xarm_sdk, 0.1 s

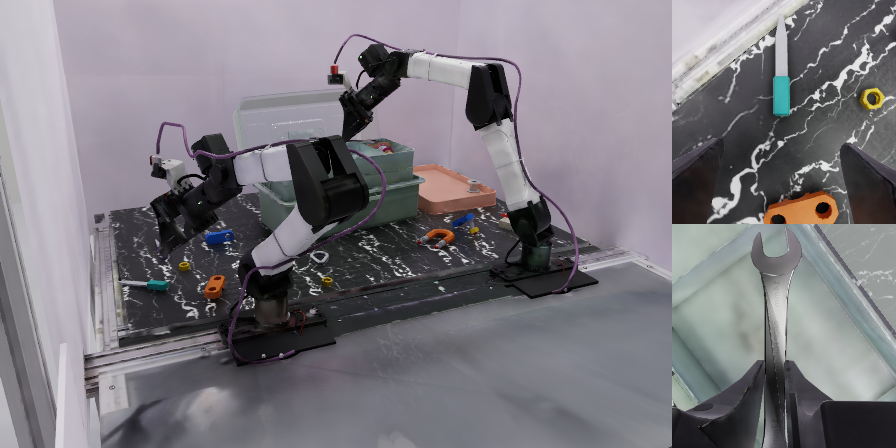R 458 -37 239, 39 65 -65, 86 -51 0, 15. L 206 445 118, 52 63 -57, 77 -64 -1, 81. Camera -919 553 583, 86 -35 -37, -38 -93 0
right.set_servo_cartesian([458.0, -37.0, 239.2, 179.6, -49.3, 59.7])
right.set_gripper_position(139)
left.set_servo_cartesian([205.5, 445.4, 118.0, -178.9, -55.0, 49.4])
left.set_gripper_position(765)

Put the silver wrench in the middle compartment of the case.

right.set_servo_cartesian([459.8, -37.6, 233.6, 180.0, -48.8, 58.9])
right.set_gripper_position(0)
left.set_servo_cartesian([205.4, 445.3, 117.9, -178.9, -55.1, 49.5])
left.set_gripper_position(759)
